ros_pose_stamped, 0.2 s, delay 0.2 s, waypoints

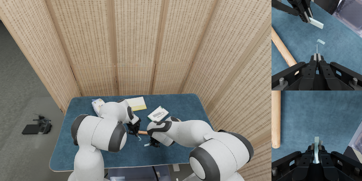R 317 -82 94, -8 36 -93, -98 -21 0, 7. L 383 29 101, -38 -38 -84, -72 70 1, 1. Camera -98 73 1154, 67 -3 -74, 0 -100 3
right_pose: {position: {x: 0.3173, y: -0.0824, z: 0.0941}, orientation: {x: -0.765, y: 0.616, z: 0.148, w: 0.118}}
right_gripper: {position: 0.0072}
left_pose: {position: {x: 0.3830, y: 0.0287, z: 0.1008}, orientation: {x: 0.375, y: -0.883, z: 0.107, w: 0.260}}
left_gripper: {position: 0.0011}

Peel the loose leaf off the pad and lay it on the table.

right_pose: {position: {x: 0.3413, y: -0.1040, z: 0.0692}, orientation: {x: -0.765, y: 0.616, z: 0.146, w: 0.120}}
right_gripper: {position: 0.0002}
left_pose: {position: {x: 0.3936, y: 0.0864, z: 0.0796}, orientation: {x: 0.376, y: -0.882, z: 0.112, w: 0.262}}
left_gripper: {position: 0.0002}
